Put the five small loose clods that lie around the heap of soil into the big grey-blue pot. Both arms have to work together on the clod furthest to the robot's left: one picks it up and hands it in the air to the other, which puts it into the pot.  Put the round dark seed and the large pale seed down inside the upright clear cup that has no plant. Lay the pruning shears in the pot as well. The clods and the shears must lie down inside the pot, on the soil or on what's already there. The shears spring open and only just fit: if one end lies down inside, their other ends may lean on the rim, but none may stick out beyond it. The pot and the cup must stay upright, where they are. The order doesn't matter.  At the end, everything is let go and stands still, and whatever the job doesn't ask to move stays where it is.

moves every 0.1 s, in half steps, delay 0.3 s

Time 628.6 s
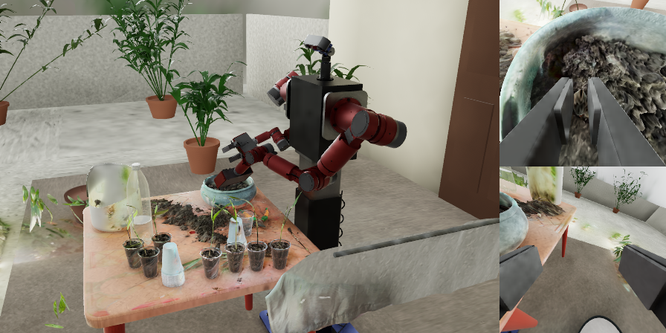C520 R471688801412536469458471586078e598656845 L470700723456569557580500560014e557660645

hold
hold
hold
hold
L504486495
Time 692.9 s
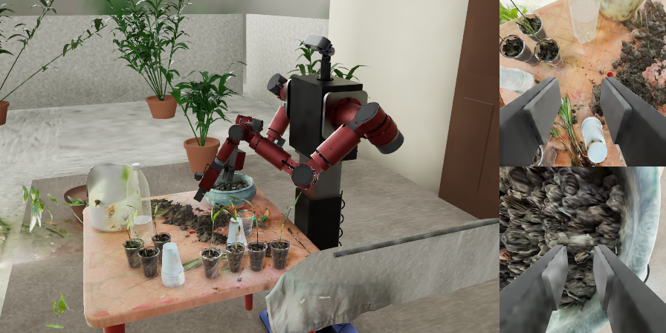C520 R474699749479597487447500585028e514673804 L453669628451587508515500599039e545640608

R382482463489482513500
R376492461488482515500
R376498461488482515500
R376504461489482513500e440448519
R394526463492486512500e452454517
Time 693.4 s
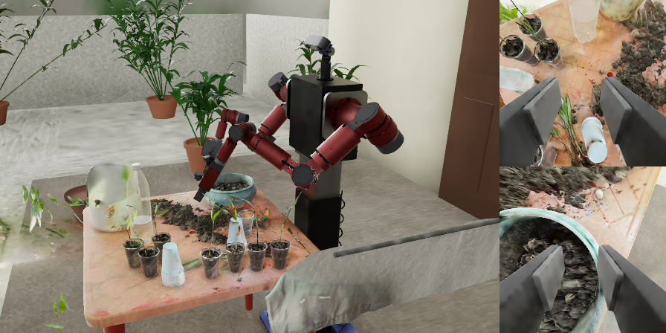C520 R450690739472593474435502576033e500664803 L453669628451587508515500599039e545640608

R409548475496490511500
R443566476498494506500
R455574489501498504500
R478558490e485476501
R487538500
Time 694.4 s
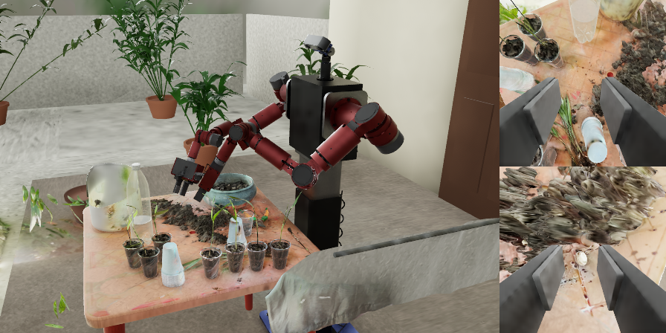C520 R419708726466586461424500565033e486650806 L453669628451587508515500599039e545640608

R492534493
R492538493
R491536495
R493526495e489478488
R494516498e491480490
R496508501
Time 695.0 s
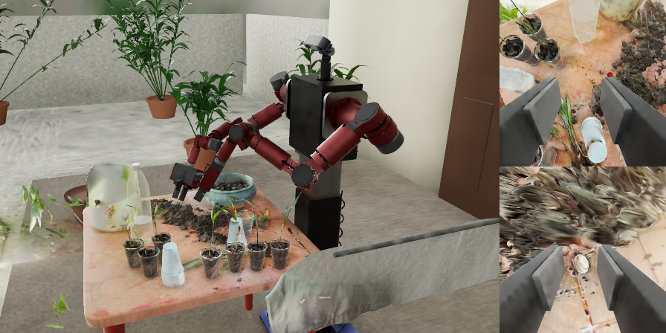C520 R418715724467586461424500565033e485648804 L453669628451587508515500599039e545640608

R497506501
R498502499501500498467
R500502500501500498467
R497498501500500500484
R500500500500500500485
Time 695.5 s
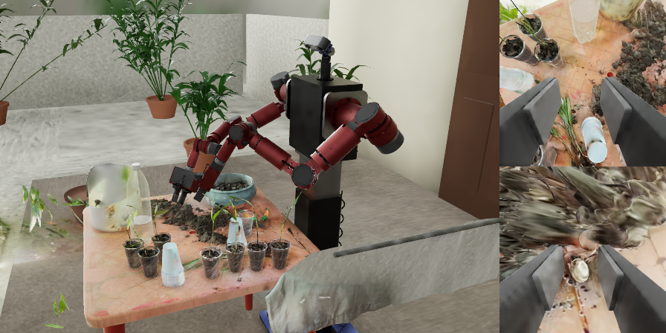C520 R417719724467586461424500565025e484645802 L453669628451587508515500599039e545640608

R500500500500500500485
hold
R500484500
R500468500
R504438495
R512416489499498502490
R539424467497492503490
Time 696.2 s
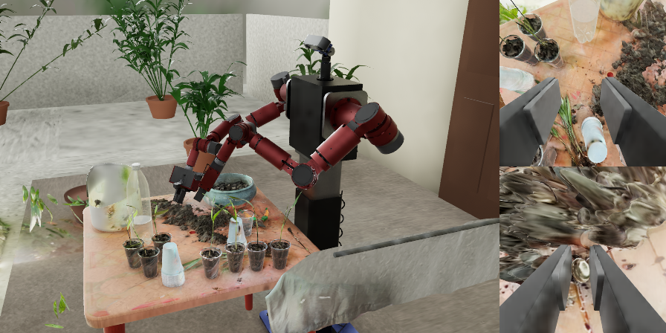C520 R418717724467586461424500565017e483643803 L453669628451587508515500599039e545640608

R567444449497488501490
R591462432497486501490
R606470421497484503490e519524471
R613474419497482501490e527530459
R616476416496482499490
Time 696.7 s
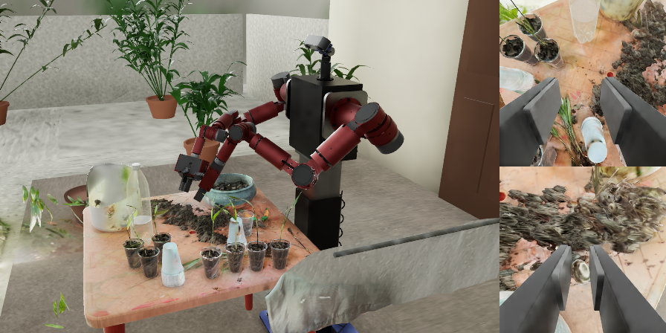C520 R429700716469586459420500561017e480640805 L453669628451587508515500599039e545640608

R614474417496482501490
R614474417497482501490
R614474417497482501490e545520433
R614472417496482501490e552522429
R621476415496482499490
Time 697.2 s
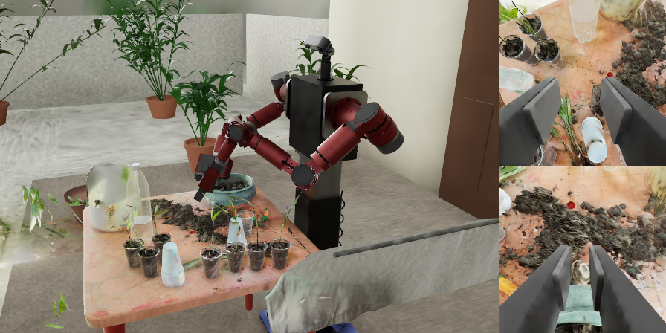C520 R458693695475584452412500548017e486643794 L453669628451587508515500599039e545640608

R614474417497482501490
R602478419497484501490
R592488424497486501490e564498433
R559520429497490501490e567504443
R535552432499494497490
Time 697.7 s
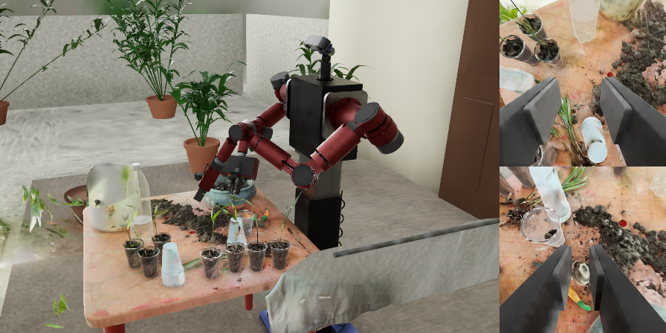C520 R486686673482583447406500533017e497644777 L453669628451587508515500599039e545640608

R505570443
R493576447
R492558463
R498534476
R502514488500500500514e519480481
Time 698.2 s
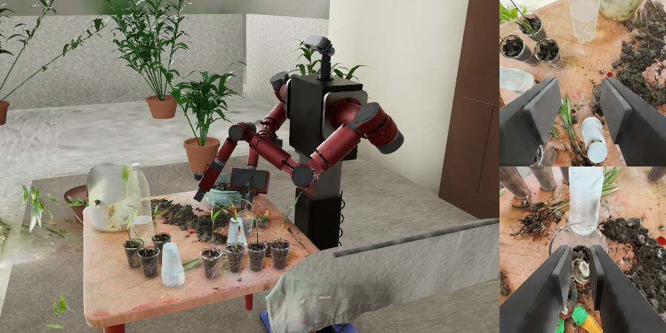C520 R495697655485582444404500527017e512642763 L453669628451587508515500599039e545640608

R497500497499500502505
hold
hold
hold
hold
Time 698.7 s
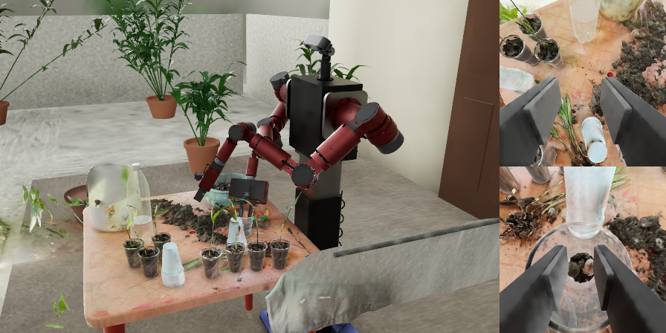C520 R495703651485582444404501527024e520638756 L453669628451587508515500599039e545640608

R504488508
R505478515
R503452533
R508430549
R514432558502500501520
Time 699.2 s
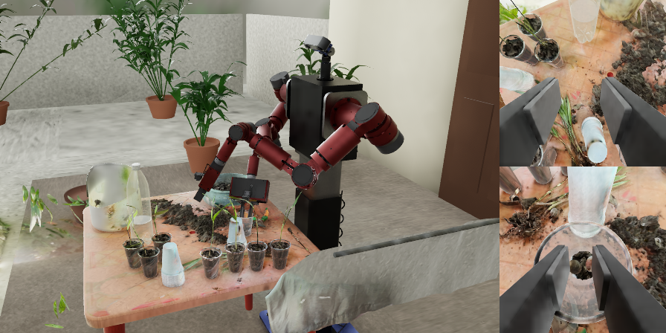C520 R496702652485582444404501527022e517639758 L453669628451587508515500599039e545640608

R519442562507502498520
R532484566517504495506
R543522566524504491500e518524502
R557554573534506488500e539534492
R570572578539508486500
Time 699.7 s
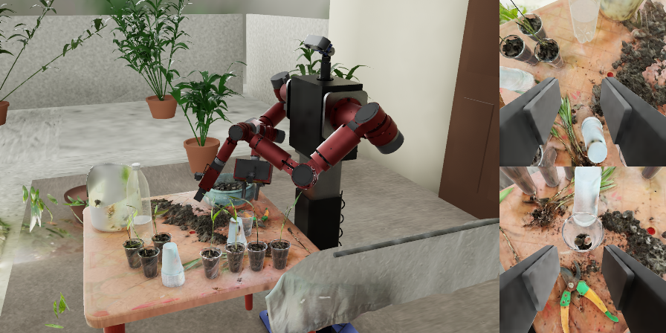C520 R500688667485585449404500528042e504641768 L453669628451587508515500599039e545640608

R560570565532506488500
R546566550525504490500
R526552528515502495500
R510536508
R501518503
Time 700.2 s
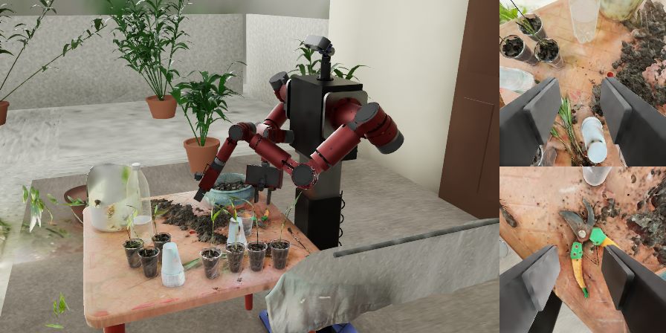C520 R514703685492597477406500534042e510647767 L453669628451587508515500599039e545640608

R499506502
hold
hold
R503516499502500501500
R503534497
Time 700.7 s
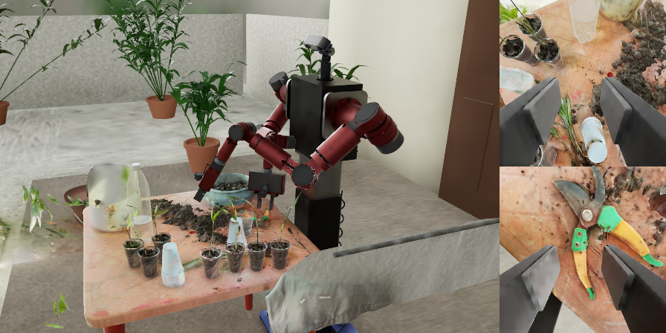C520 R516709688493598481406500534042e513649767 L453669628451587508515500599039e545640608

R503540497
R501538498501502498500
R500528500
R500520500
R500512500
R500506500
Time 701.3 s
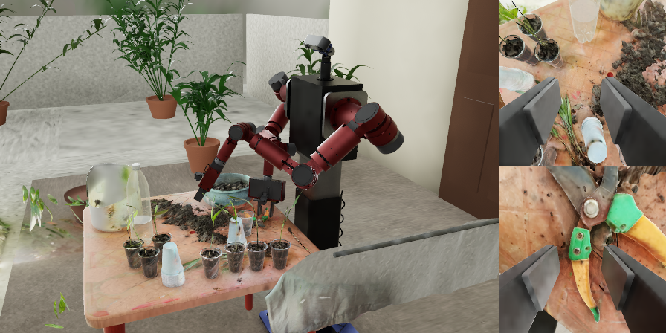C520 R517717687494598482406500535042e515650767 L453669628451587508515500599039e545640608

R500502500500500500460
R500500500500500500460
R501500498500500500475e492490497
R501500498500500500478e492492497
R497500501501500503478
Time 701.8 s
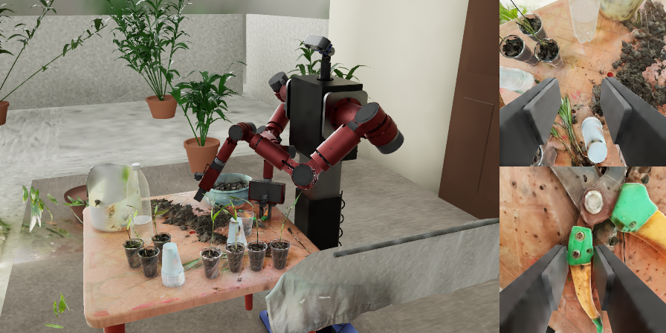C520 R517720687494598482406500535024e516651767 L453669628451587508515500599039e545640608

R499500502500500500478
hold
hold
hold
hold
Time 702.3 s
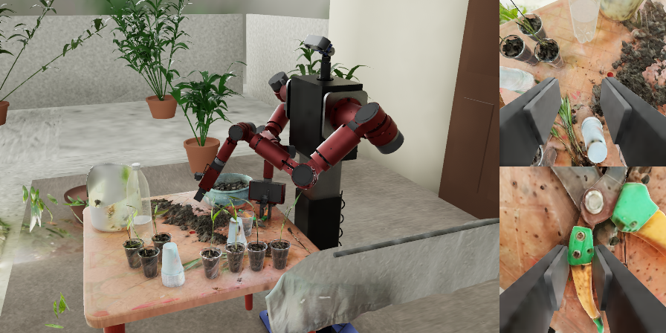C520 R517720687494598482406500535023e515650767 L453669628451587508515500599039e545640608

R507486498
R513470498
R529436495
R541410493
R532400500500508500490
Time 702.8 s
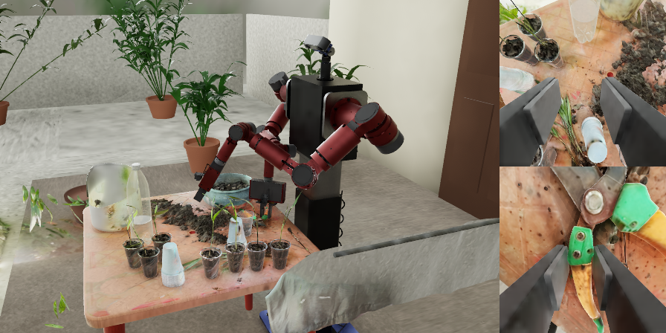C520 R518718687494598483406500535023e515649766 L453669628451587508515500599039e545640608

R518402510503518499490
R481426531506538496490
R448446552510554495490e487500506
R420470565513564494490e481510517
R412488569512570491490
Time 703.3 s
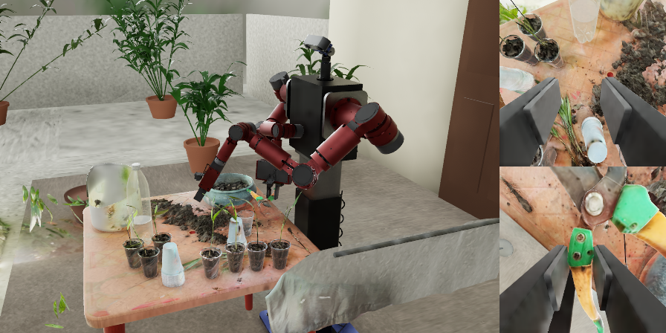C520 R523696690493599486412500547023e513644763 L453669628451587508515500599039e545640608

R405494573513572492490
R402494574513572492490
R402494574513570492490
R402494574513570492490
R414496563510562495490
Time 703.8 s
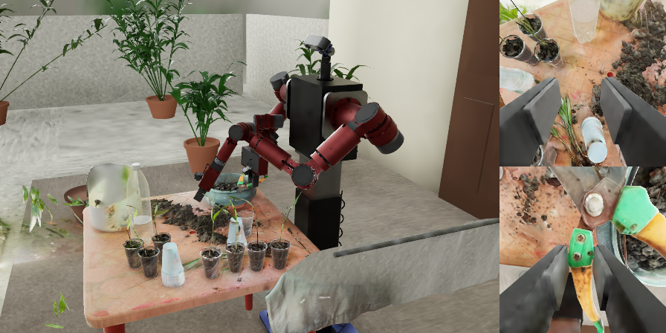C520 R501689708496600503457495590024e507644767 L453669628451587508515500599039e545640608

R426500553510552495490e480496514
R454512535508532496490e494502506
R481522517503516499490
R491536507500506500490
R497548503
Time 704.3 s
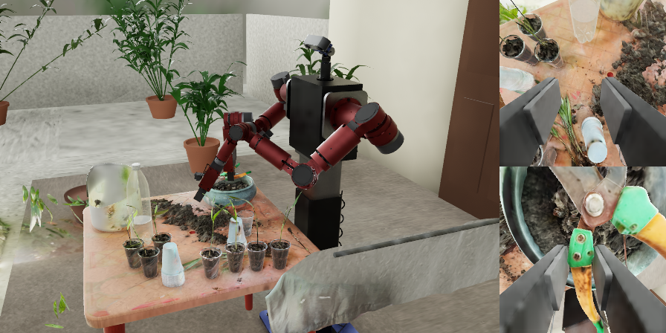C520 R479689724506599514510486599023e499643773 L453669628451587508515500599039e545640608

R497544501
R494536500
R489524496
R487516495
R492508497500500500517
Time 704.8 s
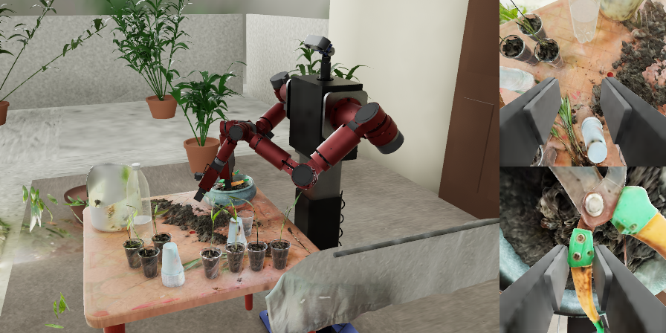C520 R477699725507599513514486598024e499646775 L453669628451587508515500599039e545640608

R498502499500500500517
R500500500500500500511
hold
hold
hold
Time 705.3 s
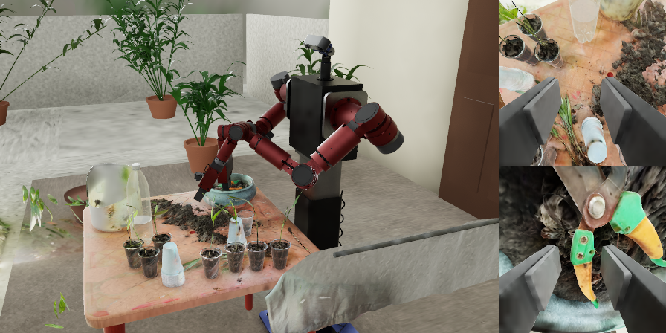C520 R475702725507599514515486598040e500645774 L453669628451587508515500599039e545640608

R499484497
R497466497
R495436513497492503500
R493412532496484505500
R493420576490472509500
R493432610487460514500
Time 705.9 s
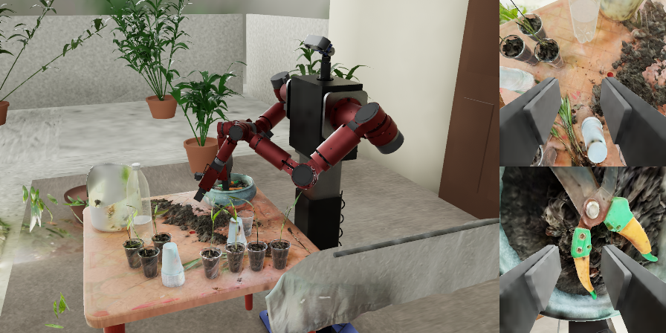C520 R475696725506599514513486598040e498644775 L453669628451587508515500599039e545640608

R495450630484458516500e494566595
R497458637484456516500e500558597
R500466621487462512500
R497468607489466513500
R498478571492478510500
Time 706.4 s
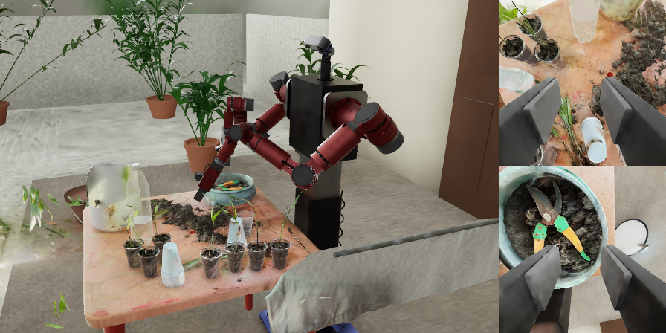C520 R474677750492600503481495598040e493653792 L453669628451587508515500599039e545640608

R499488544496488505500
R499494521497494501500e489494532
R498500506e490492522
R497500503
hold
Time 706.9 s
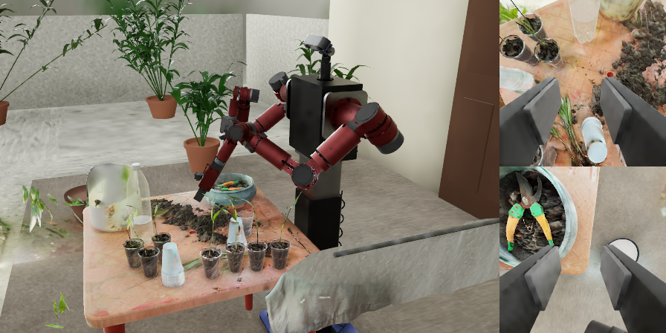C520 R474671770485599493459500591040e492659808 L453669628451587508515500599039e545640608

hold
hold
hold
hold
hold
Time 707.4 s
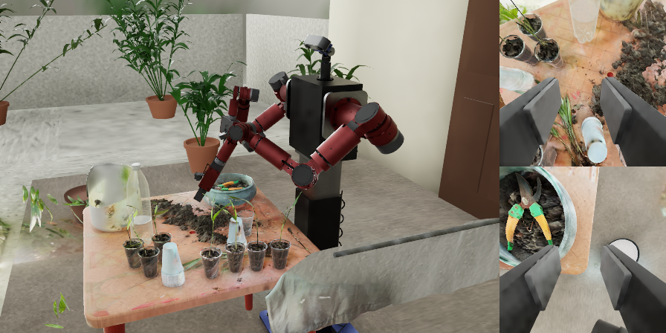C520 R474671771484599493459500591040e491658811 L453669628451587508515500599039e545640608

hold
hold
hold
hold
hold
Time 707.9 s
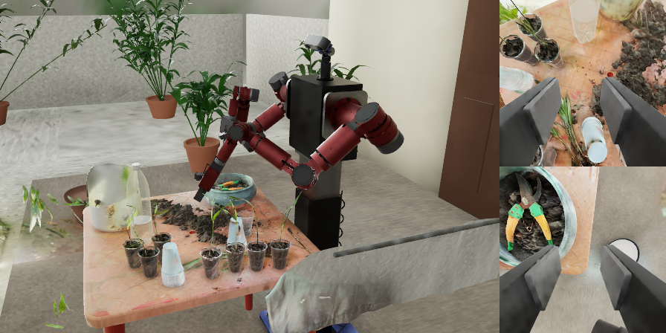C520 R474671771484599493459500591040e491658811 L453669628451587508515500599039e545640608

hold
hold
hold
hold
hold
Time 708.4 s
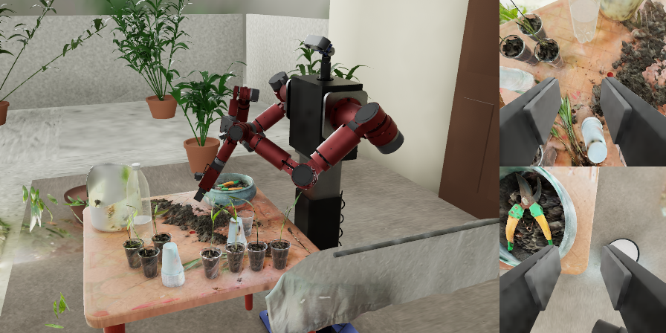C520 R474671771484599493459500591040e491658811 L453669628451587508515500599039e545640608

done
